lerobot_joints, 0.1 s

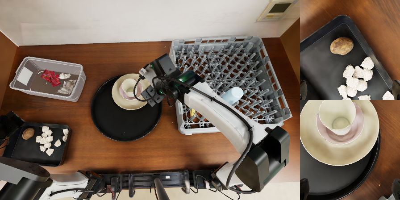R joints 33 100 83 -45 -5 -10, 355 6 187, 34 35 -87, 70 -71 0, 91. L joints 59 98 77 -50 4 8, 214 573 154, 24 23 -94, 76 -66 3, 91. Camera 69 27 794, 37 -1 -93, -4 -100 0
{"right_j1.pos": 33.2, "right_j2.pos": 100.0, "right_j3.pos": 83.5, "right_j4.pos": -44.9, "right_j5.pos": -5.5, "right_j6.pos": -9.9, "right_grip.pos": 99, "left_j1.pos": 59.0, "left_j2.pos": 98.1, "left_j3.pos": 77.5, "left_j4.pos": -50.3, "left_j5.pos": 4.0, "left_j6.pos": 8.4, "left_grip.pos": 99}

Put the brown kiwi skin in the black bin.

{"right_j1.pos": 31.7, "right_j2.pos": 97.0, "right_j3.pos": 82.3, "right_j4.pos": -45.8, "right_j5.pos": -6.0, "right_j6.pos": -10.6, "right_grip.pos": 100, "left_j1.pos": 57.3, "left_j2.pos": 94.7, "left_j3.pos": 76.2, "left_j4.pos": -52.5, "left_j5.pos": 0.8, "left_j6.pos": 3.8, "left_grip.pos": 100}
